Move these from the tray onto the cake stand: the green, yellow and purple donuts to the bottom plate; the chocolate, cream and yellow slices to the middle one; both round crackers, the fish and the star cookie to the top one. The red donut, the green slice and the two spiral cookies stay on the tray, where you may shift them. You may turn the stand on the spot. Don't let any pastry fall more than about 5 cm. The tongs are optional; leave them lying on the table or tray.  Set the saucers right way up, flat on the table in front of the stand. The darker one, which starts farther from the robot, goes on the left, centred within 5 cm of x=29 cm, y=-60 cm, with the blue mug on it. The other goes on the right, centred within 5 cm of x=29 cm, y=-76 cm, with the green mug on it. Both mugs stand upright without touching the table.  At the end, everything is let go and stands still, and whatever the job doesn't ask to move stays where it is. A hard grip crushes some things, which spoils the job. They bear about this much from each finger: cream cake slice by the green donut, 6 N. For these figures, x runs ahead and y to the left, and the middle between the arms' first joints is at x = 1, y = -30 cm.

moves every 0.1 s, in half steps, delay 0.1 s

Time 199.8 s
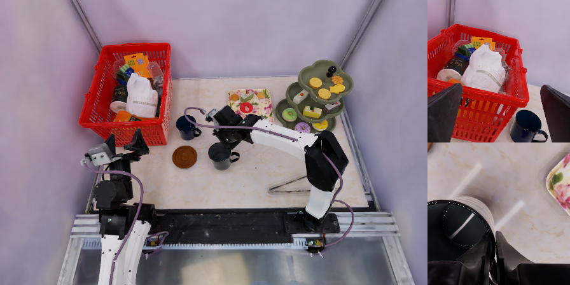C561 R505710368467585540575498566006 L424652347483468593596474509086

R664414513511552513494
R674438506508552510494
R671448499506550508494
R665448499506546510494
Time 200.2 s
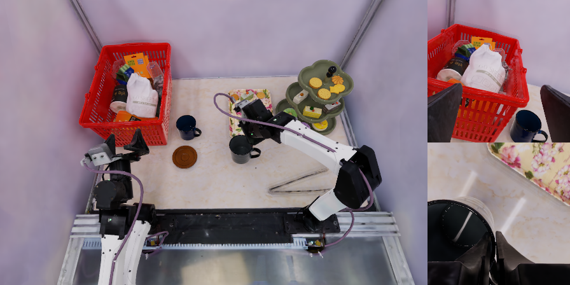C561 R532704369478584549589497545006 L424652347483468593596474509086

R661446500508544510494
R658448504510540511494
R654452501510536511494
R650456500510530509494
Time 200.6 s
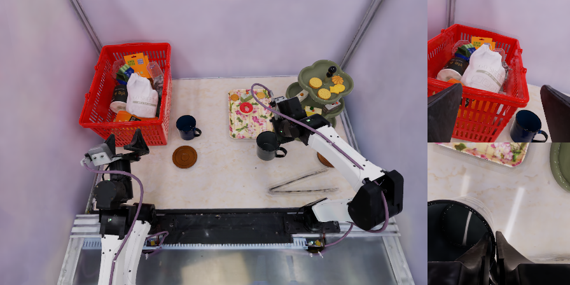C561 R560700369492584554598497520006 L424652347483468593596474509086

R648460501512526509494
R646470499515522508494
R647478497517520506494
R646488491517518504494
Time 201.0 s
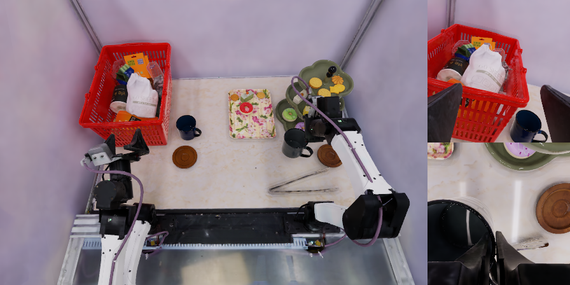C561 R587700367504584555600497497006 L424652347483468593596474509086

R646492493522516503494
R642500492522516501494
R640504493525516498494
R620504499521512497494
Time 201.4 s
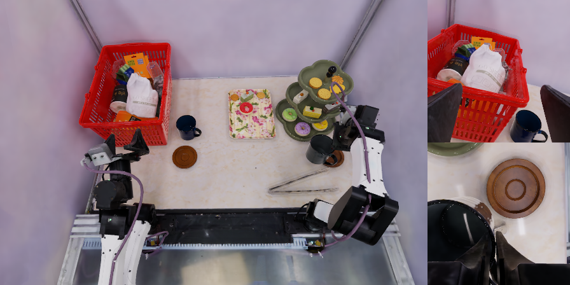C561 R612705360513584553597498478006 L424652347483468593596474509086

R602508502519510498494
R570498509516504500494
R546492513516502500494
R524480520516498500494
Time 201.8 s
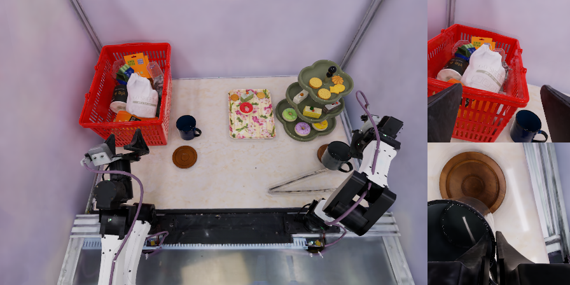C561 R625711355518585550595498468006 L424652347483468593596474509086

R510476525518496500494
R506474526518494500494
R506472526518494500494
R506472524516494500494
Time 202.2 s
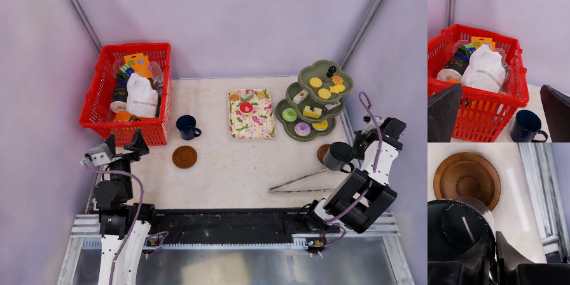C561 R626711356518584551595499468006 L424652347483468593596474509086

R506474524517494498494
R505474522515496498494
R505476520513496497494
R503480513509498498494
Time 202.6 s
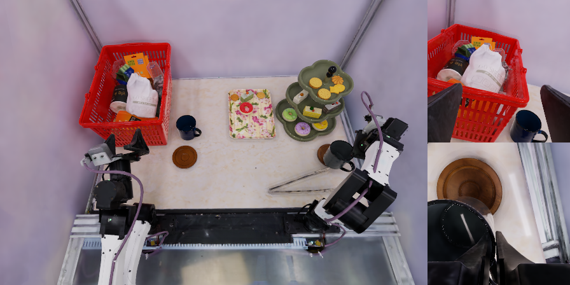C561 R626710357517582555595501470006 L424652347483468593596474509086

R504482509507498498494
R505484505
R505486505
R503488503
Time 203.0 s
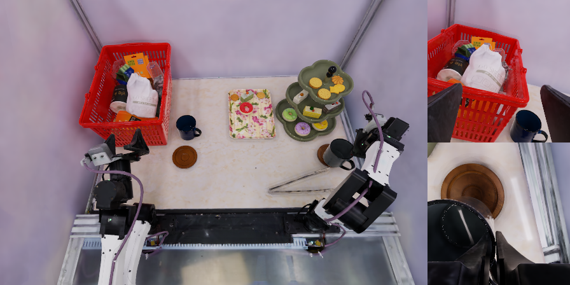C561 R626709358516581557596502470006 L424652347483468593596474509086

R502492500
R500494500
hold
hold
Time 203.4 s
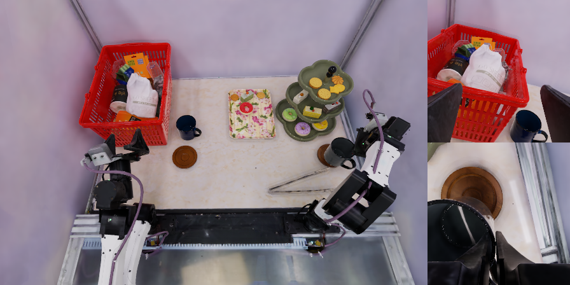C561 R627707359517580558596501471006 L424652347483468593596474509086

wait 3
R509504515500502498494
R520506530503504495494
R525522547503504495494
R532542561503504497494
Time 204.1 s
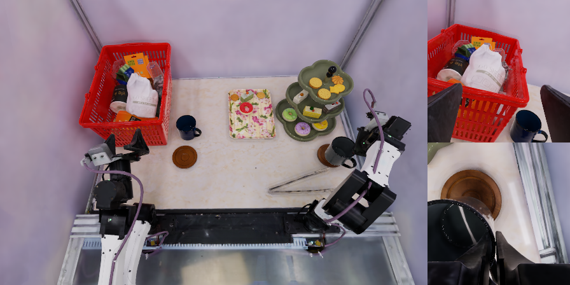C561 R628707361519578559596500470006 L424652347483468593596474509086

R523560549
R513566530498504501494
R504560509496504501494
R493564494493504504494
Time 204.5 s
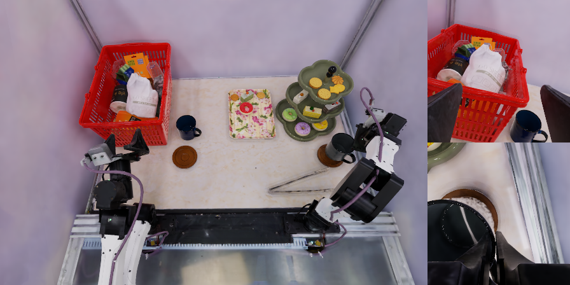C561 R631712367519577561596499471006 L424652347483468593596474509086

R488560489490504508494
R489552487490504508494
R490540489492504506494
R492534492493504504494
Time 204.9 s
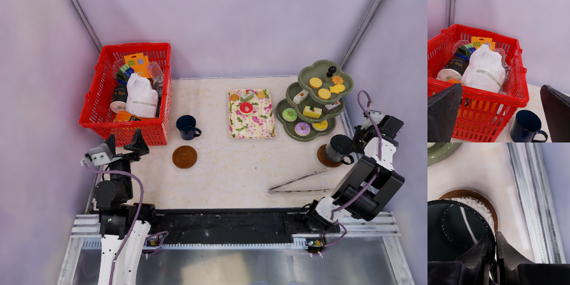C561 R631715367518578560596500471006 L424652347483468593596474509086

R490536489493504504494
R490536489492504506494
R490534489492504506494
R494522492493502504494
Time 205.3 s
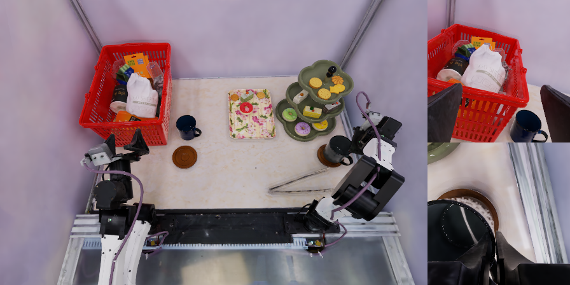C561 R630718366518579558595501470006 L424652347483468593596474509086

R499510498
hold
hold
hold
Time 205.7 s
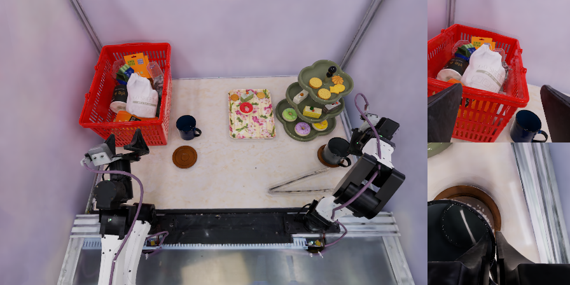C561 R630720366518580557595501470006 L424652347483468593596474509086

R500500498500500500528
R500500498500500500528
R499500498500500500525
R495504495
R496504493
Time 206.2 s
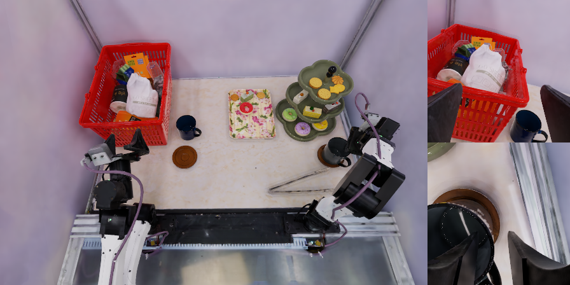C561 R631719366518579558595500469033 L424652347483468593596474509086

R496504493
R496504493
R496504493
R495504495
R495504495
R495504495
R489496487493500504500
R482488479490500508500
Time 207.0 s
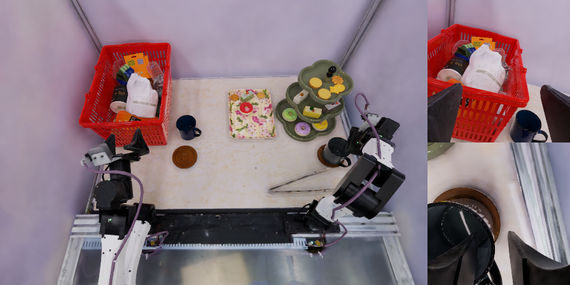C561 R630720366518580557595501469033 L424652347483468593596474509086

R484452480490500508500
R492414490495500503500
R488394505503496497500
R477400509508490492500
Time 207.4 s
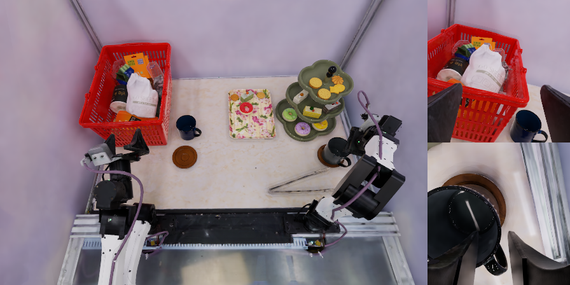C561 R629712364515583554595503469033 L424652347483468593596474509086

R430444499503482495500
R396478495501474496500
R364498491499468498500
R350516482496466499500
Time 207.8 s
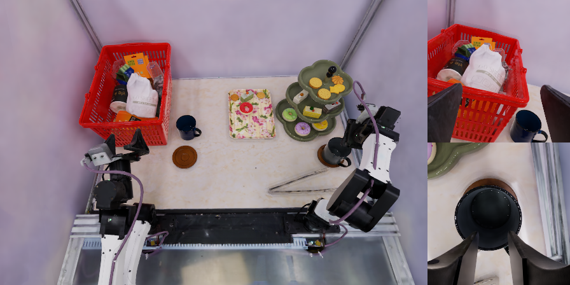C561 R614705365509580559599501484033 L424652347483468593596474509086

R346520481496468499500
R348518483498468500500
R349516488500470500500
R350516490500472498500
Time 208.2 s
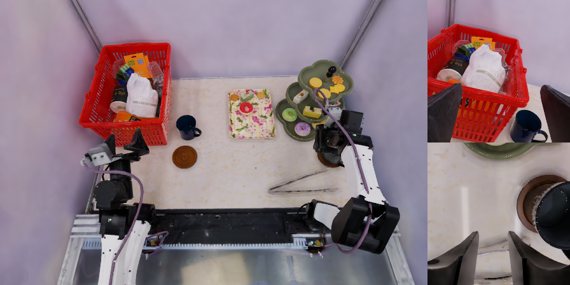C561 R587707363494581559600501509033 L424652347483468593596474509086

R349516494502470499500
R346514499504470499500
R346510506506470499500
R341510510508468500500
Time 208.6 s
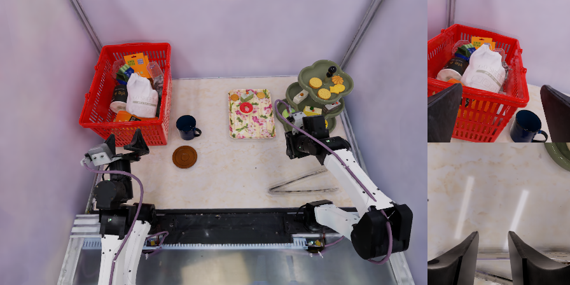C561 R560710359479582554594501534033 L424652347483468593596474509086

R339514510506466499500
R334504515510464502500
R328494520511464505500
R324488521513462507500
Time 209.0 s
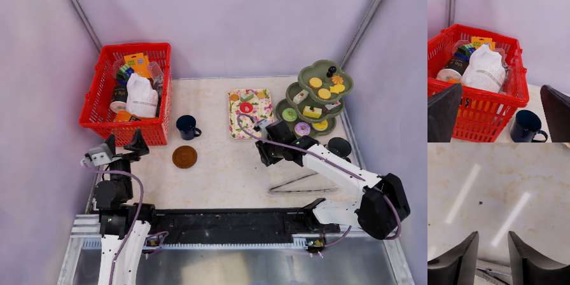C561 R535716354469585543582501557033 L424652347483468593596474509086

R321492516511462507500
R322498512509460506500
R323500508507458504500
R322504504507456504500
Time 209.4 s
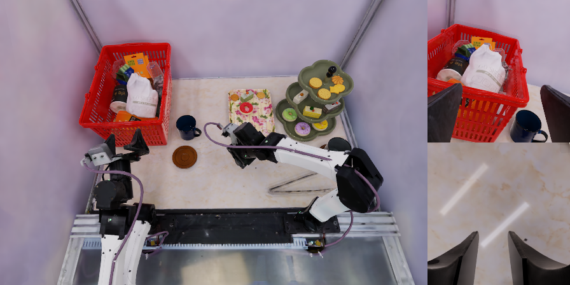C561 R509718353460585535568501574033 L424652347483468593596474509086

R323504500505452503500
R324506494503450503500
R329508491503450503500
R338512487502452500500
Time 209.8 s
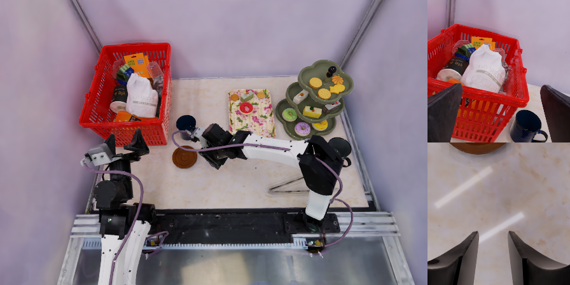C561 R482720353453584526549501587033 L424652347483468593596474509086

R364514485500458498500
R384512488500464498500
R417508494500476500500
R440502500501484502500
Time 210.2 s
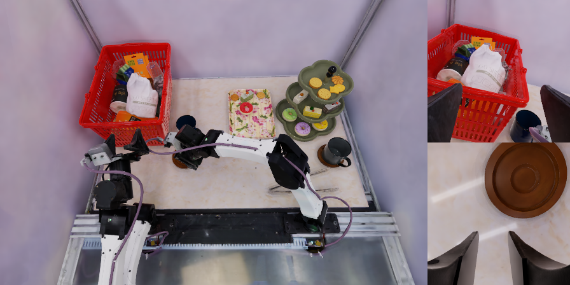C561 R461722351448584518534501594033 L424652347483468593596474509086

R467500498501490502500
R482500500502492500500
R486500497502494500500
R486500497502494500500
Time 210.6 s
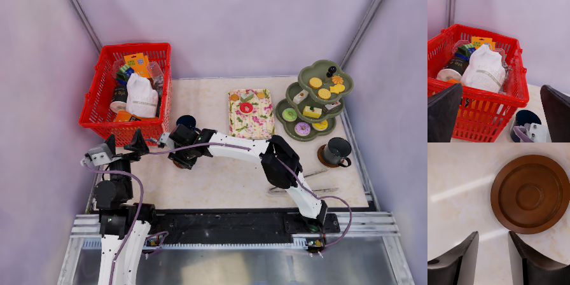C561 R459721352448584517532501595033 L424652347483468593596474509086

R486502497502494500500
R486502499502494500500
R488502499
R494502499
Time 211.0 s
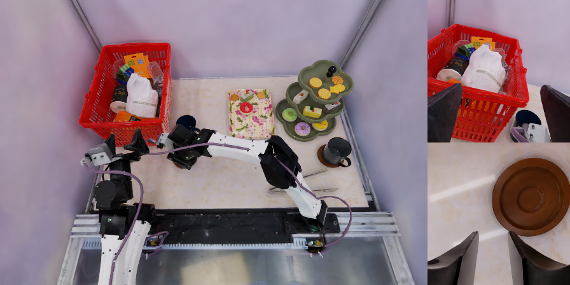C561 R457722351447583517530500595033 L424652347483468593596474509086

hold
hold
hold
R491506502500492502500
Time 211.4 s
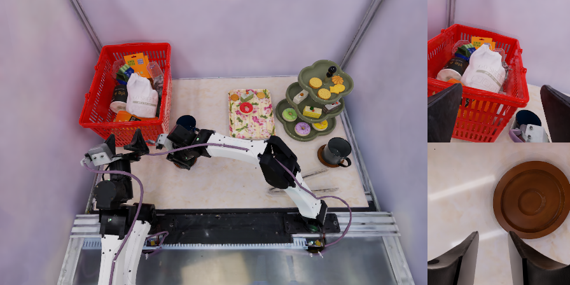C561 R457722351447583516529500596033 L424652347483468593596474509086

R483514504500486502500
R468534513501480504500
R462554522501478504500
R472564522501486504500
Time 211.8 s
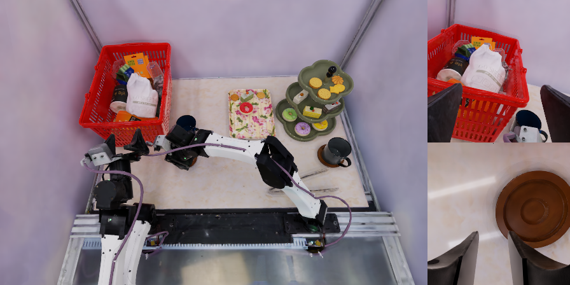C561 R453726351446583511521501598033 L424652347483468593596474509086

R481562520503494505500
R494544517503500505500
R502534515501502502500
R505526514
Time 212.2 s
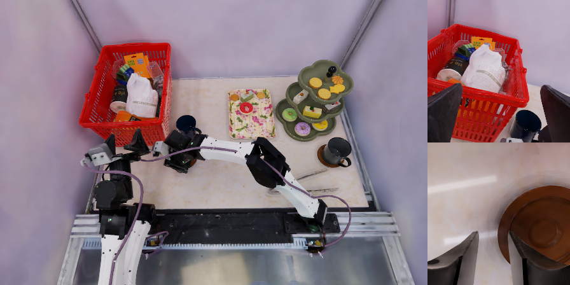C561 R451734351446583509517500599033 L424652347483468593596474509086

R507522514
R507518512
R507514514
R507514512
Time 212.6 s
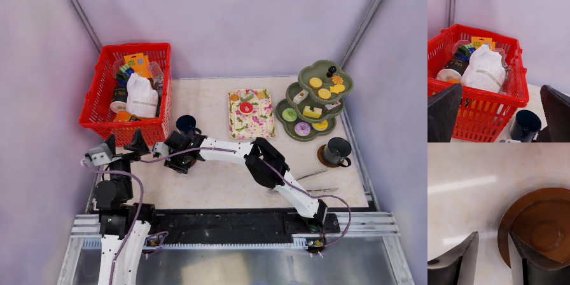C561 R451735351446584509517500599033 L424652347483468593596474509086

R507514512
R507514512
R506510510
R502504507
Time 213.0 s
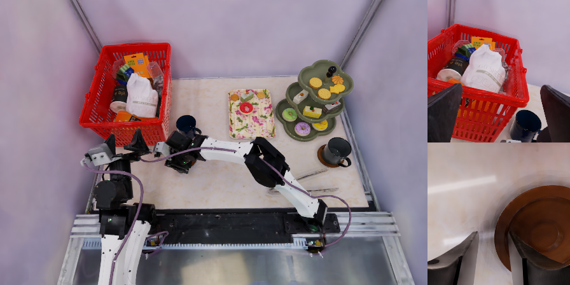C561 R452736352446583509518500598033 L424652347483468593596474509086

hold
R500502498
R501502496
R501504496
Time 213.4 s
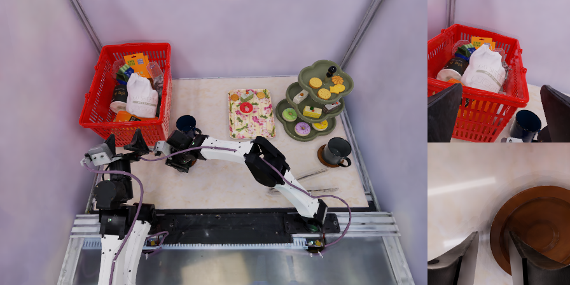C561 R452736353445583510518500598033 L424652347483468593596474509086

R501502496
R501502496
R501502496
R501502496
R501502496
hold
R500500498500500500473
R500498502500500500473
R501498502500500500481
R502500500500500500495
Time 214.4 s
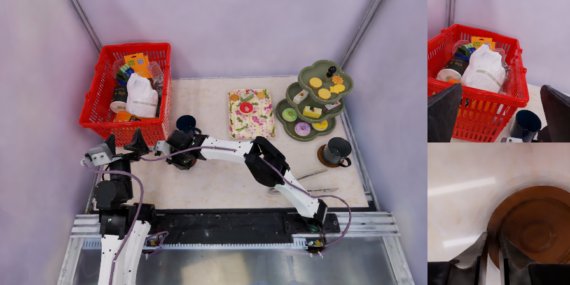C561 R452736353445583510518500598012 L424652347483468593596474509086

R500500500500500500495
R500500500500500500495
hold
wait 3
R505486497499500498490
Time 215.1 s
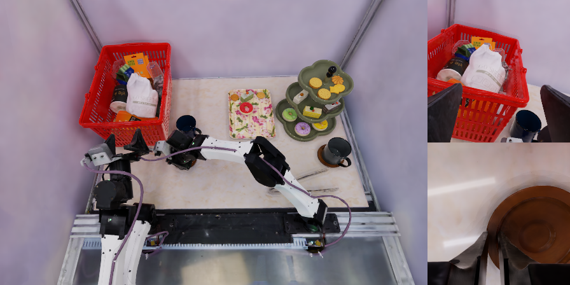C561 R452736353445583510518500598011 L424652347483468593596474509086

R512472495497500495490
R507458496499500498490
R500442498500500500490
R498444500
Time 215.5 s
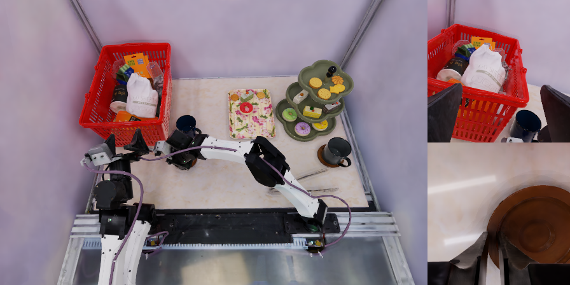C561 R453735352447584509518501598011 L424652347483468593596474509086

R495448503
R490452506502502507490
R487452509504502509490
R485450509504502509490
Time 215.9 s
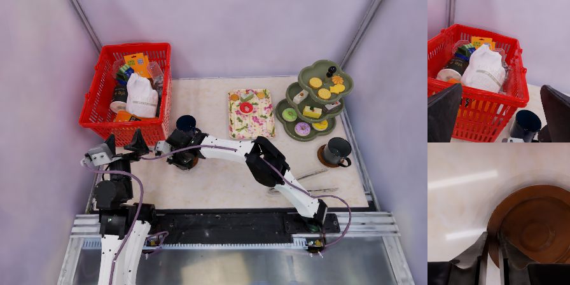C561 R454735352449586508518502598011 L424652347483468593596474509086

R485452509504502509490
R485454509504500509490
R488462507504500509490
R495470505502500507490
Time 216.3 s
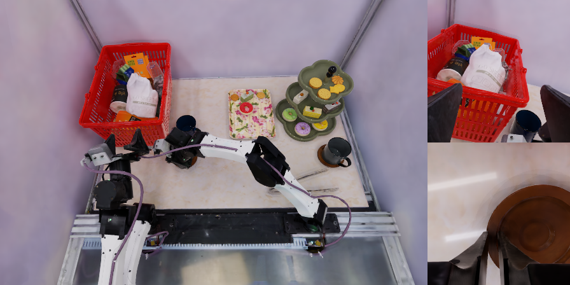C561 R452732353447584509518501598011 L424652347483468593596474509086

R498476501
R498476501
R498480500
R498490500
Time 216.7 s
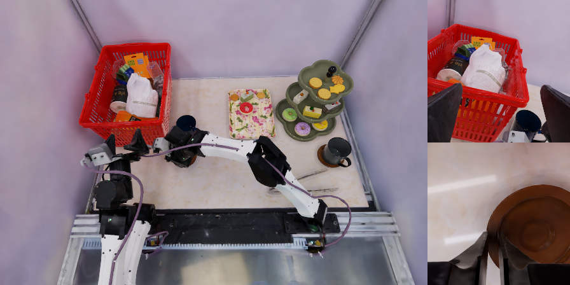C561 R452729353445583510518501598011 L424652347483468593596474509086

hold
R502512499
R502514499
R502514499
R502512499
R502512499
R502512500
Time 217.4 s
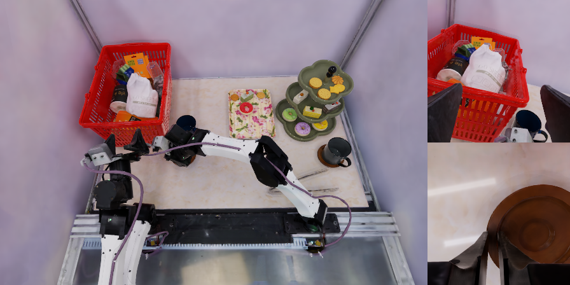C561 R452728353445583510518501598011 L424652347483468593596474509086

R500510500
R498508500
R498508500
R502496500500502498490
R504484499499504498490
R517464496500508500490
R529442493503512505490
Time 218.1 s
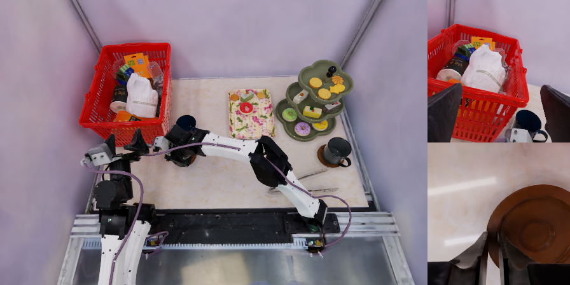C561 R452728353445583509518501598011 L424652347483468593596474509086

R563442489505520505490
R587436488508526510490
R619442502510536511490
R638456515510542511490
